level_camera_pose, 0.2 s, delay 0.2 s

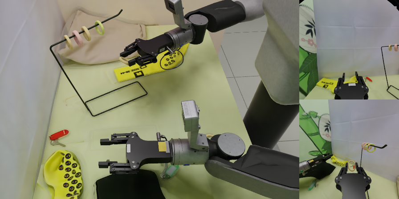R -61 429 522, -79 -4 -62, -62 -2 79, 30. L -98 473 263, -99 -9 -6, -6 0 100, 44. Camera 635, -1 75 66, 100 1 0
R485607381421496438438498579030 L476618316401491494494500600044

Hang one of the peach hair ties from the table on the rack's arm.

R492592398424468443440498580031 L476618316401491494494500600045
